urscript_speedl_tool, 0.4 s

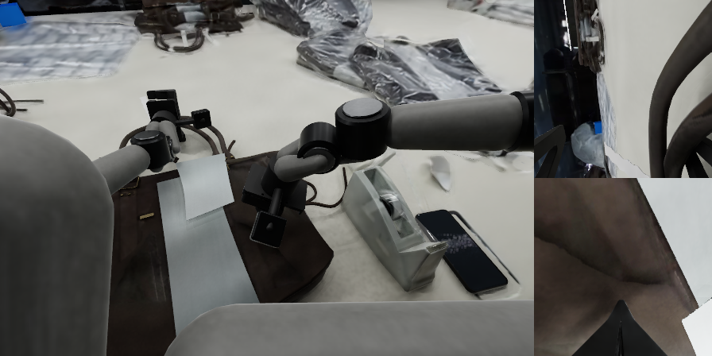R -5 403 296, -28 96 2, -94 -28 18, 0. L -257 385 635, -14 23 96, 4 97 -23, 90. Base. Camera 452, 1 71 70, 100 -1 0

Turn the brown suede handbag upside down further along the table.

speedl(in_tool([-0.001, 0.001, 0.001, 0.00, 0.00, 0.00]), a=5) # right
rq_move(255) # right
speedl(in_tool([-0.009, -0.061, 0.005, 0.14, -0.03, 0.01]), a=5) # left
rq_move(2) # left
set_base([0.000, 0.000, 0.000])
